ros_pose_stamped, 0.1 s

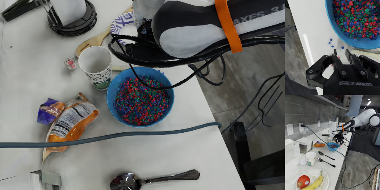R 650 -200 29, -2 -3 -100, 98 21 -2, 34. Camera 655 169 539, 2 -46 -89, -100 -6 1
pose: {position: {x: 0.6495, y: -0.1999, z: 0.0290}, orientation: {x: 0.628, y: 0.778, z: -0.016, w: 0.001}}
gripper: {position: 0.0342}

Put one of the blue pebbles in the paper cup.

pose: {position: {x: 0.6558, y: -0.1941, z: 0.0289}, orientation: {x: 0.641, y: 0.767, z: 0.000, w: 0.001}}
gripper: {position: 0.0337}
